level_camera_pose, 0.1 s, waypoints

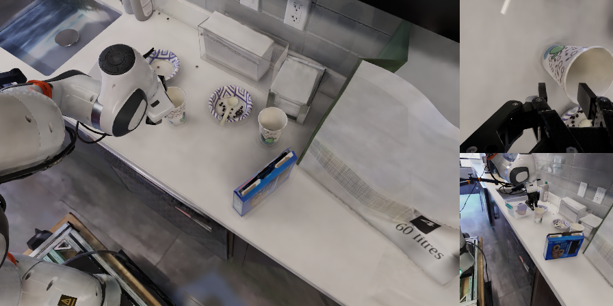R -189 793 550, 6 94 32, 14 -33 93, 40. Camera 949, 1 89 45, 100 -1 0
R453698388506594532514467593040

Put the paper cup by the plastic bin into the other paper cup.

R453697389506594534518466592040
